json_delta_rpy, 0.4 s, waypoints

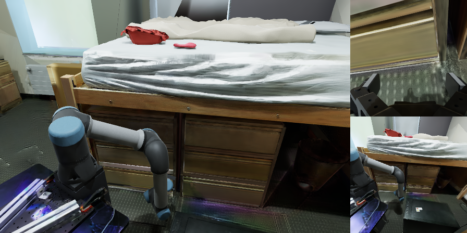R 584 -27 208, 51 42 -75, 34 -90 -27, 85. Camera -354 -686 1432, 75 46 -48, 52 -85 0

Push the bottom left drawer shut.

{"arm": {"position": {"x": -34.5, "y": -14.5, "z": 33.7}, "rotation": {"roll": 0.0, "pitch": -0.1, "yaw": -0.1}, "grip": 1.00}}
